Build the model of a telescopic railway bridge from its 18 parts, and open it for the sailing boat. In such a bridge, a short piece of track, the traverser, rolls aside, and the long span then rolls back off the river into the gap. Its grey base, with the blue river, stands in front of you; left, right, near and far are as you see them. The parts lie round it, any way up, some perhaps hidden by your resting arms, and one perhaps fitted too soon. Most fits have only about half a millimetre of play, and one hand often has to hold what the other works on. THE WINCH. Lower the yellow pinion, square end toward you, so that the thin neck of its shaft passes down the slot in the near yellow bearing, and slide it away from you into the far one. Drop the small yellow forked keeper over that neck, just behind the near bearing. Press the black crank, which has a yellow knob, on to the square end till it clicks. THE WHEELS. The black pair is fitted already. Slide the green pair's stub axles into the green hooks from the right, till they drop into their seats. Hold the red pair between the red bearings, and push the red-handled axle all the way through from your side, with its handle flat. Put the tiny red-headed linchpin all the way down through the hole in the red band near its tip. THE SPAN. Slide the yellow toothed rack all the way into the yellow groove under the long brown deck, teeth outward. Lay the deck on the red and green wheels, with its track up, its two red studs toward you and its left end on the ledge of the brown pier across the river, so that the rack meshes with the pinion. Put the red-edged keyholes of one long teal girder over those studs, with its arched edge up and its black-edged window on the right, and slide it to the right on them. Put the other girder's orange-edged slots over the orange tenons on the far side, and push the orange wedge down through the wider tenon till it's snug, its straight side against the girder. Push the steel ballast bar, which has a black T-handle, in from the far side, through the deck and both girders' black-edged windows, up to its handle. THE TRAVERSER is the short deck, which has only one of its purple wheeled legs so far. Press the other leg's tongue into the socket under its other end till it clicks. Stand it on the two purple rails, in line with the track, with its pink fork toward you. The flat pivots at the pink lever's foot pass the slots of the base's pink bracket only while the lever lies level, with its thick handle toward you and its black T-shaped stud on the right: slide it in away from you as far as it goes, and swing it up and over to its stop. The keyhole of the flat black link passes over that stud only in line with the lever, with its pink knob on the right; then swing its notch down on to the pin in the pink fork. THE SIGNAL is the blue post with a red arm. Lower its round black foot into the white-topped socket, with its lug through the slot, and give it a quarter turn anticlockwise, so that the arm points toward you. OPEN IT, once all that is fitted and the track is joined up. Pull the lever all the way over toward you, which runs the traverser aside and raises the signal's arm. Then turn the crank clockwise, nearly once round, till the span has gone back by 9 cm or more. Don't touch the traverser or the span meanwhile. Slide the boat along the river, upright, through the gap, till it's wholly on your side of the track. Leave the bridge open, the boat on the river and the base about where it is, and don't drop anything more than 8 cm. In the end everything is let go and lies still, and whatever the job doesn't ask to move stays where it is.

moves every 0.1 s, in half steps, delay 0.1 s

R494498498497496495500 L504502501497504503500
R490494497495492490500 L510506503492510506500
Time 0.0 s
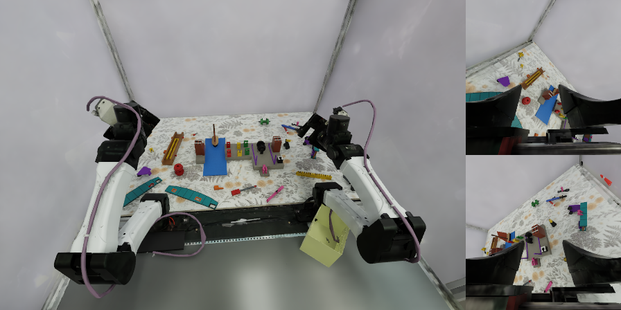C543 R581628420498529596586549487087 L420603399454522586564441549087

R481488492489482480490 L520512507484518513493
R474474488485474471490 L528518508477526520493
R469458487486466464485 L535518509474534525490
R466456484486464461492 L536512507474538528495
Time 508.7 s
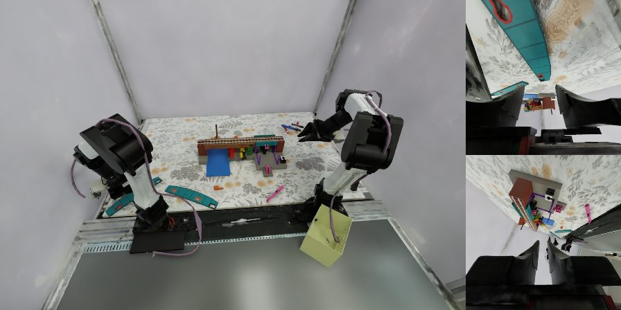C543 R573632416452583527508535407019 L404668384515597520442493581073

L505502494
L504500498
L504498498
L504498498
hold
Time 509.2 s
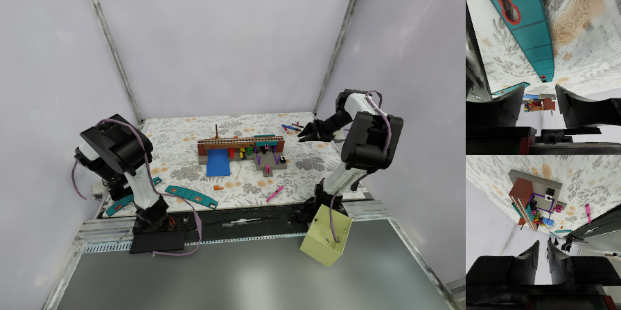C543 R573632416452583527508535407019 L404669383516597519441494581073

hold
L493500496498494499500
L482502493497486497500
L472504489497478495500
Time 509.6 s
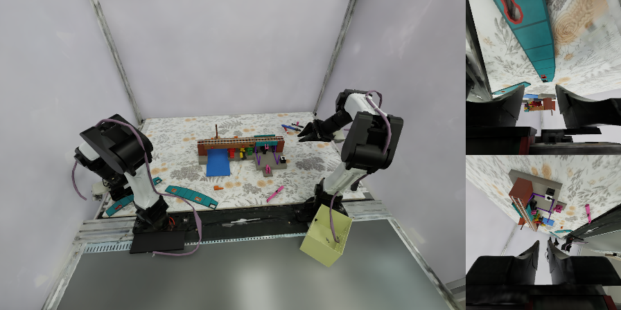C543 R573632416452583527508535407019 L404669382516597519440495580073

L469506490498476493500
L475504495500482494500
L474502499500484497500
L473502503501488498500
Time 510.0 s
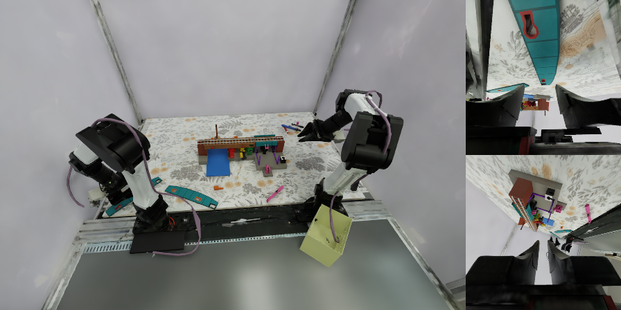C543 R573632416452583527508535407019 L402670380518597518431499573073

L470504504500486497500
L472502505500490500500
L474502509502494504500
L475504513503496505500
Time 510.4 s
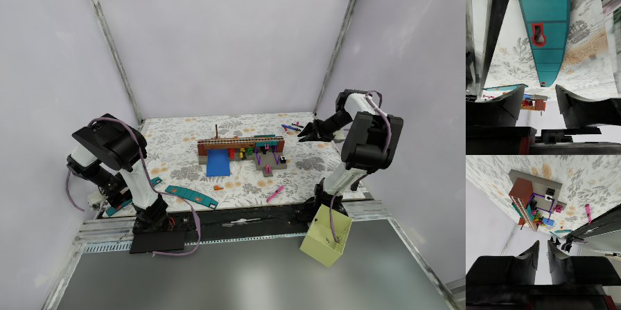C543 R573632416452583527508535407019 L401672378521596517428503569073

L477508515505498507500
L477506515505498507500
L480506514505500507500
L482504511503500505500
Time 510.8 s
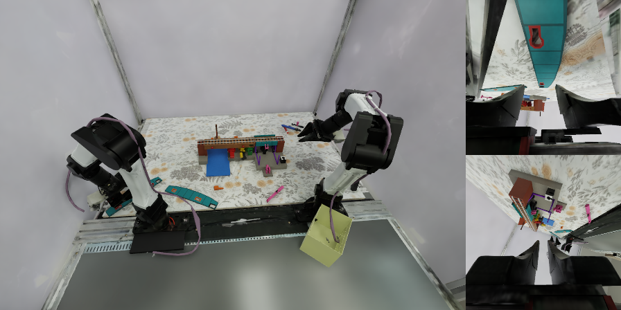C543 R573632416452583527508535407019 L400672379520596518427502568073

L485502511
L487502510
L487502510
L487502510
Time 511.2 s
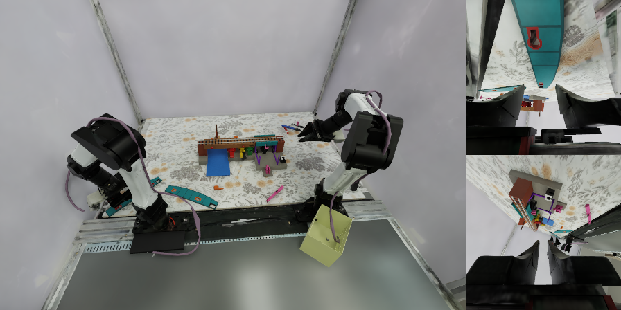C543 R573632416452583527508535407019 L400673379519596518427502568073

L489500509
L492498506
L493496505
L495494503
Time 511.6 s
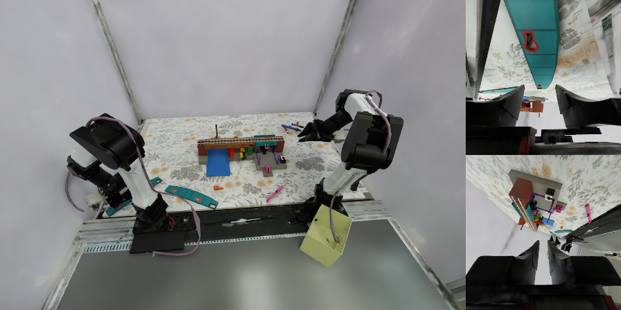C543 R573632416452583527508535407019 L399674380518597518427501568073

L496494505
L497496503
L500496503
hold
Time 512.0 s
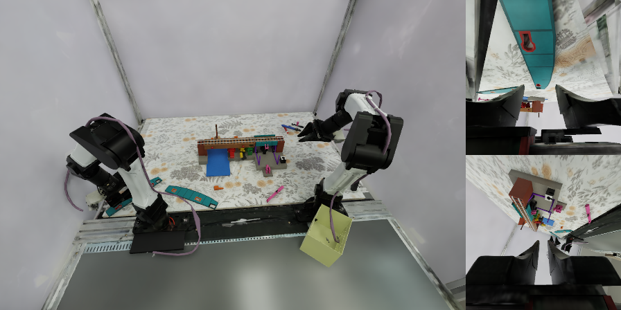C543 R573632416452583527508535407019 L398673380518597519426500568073

hold
L498500499496500505500
L497502495491498508500
L489506488480498517500
L482510482471496528500
L479514479467494532500
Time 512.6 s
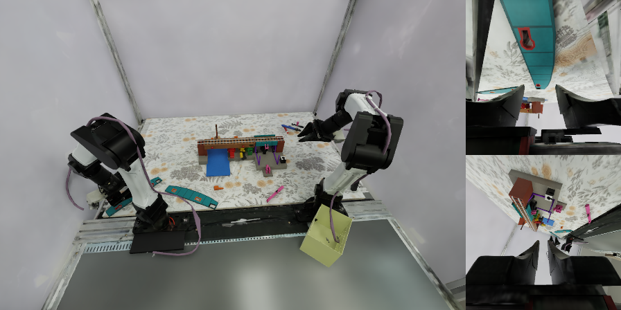C543 R573632416452583527508535407019 L398673380514598514427501568073

L478518476468492531500
L485520474475492523500
L491526474481492513500
L497528476487494510500
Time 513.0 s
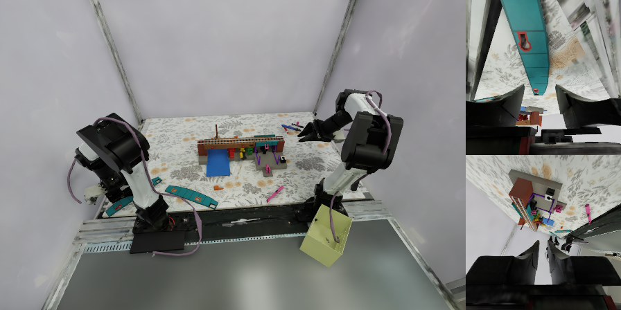C543 R573632416452583527508535407019 L396674380503600505426499567073

L500528479489498507500
L503528481492498503500
L504528483492500503500
L504524483493500502500
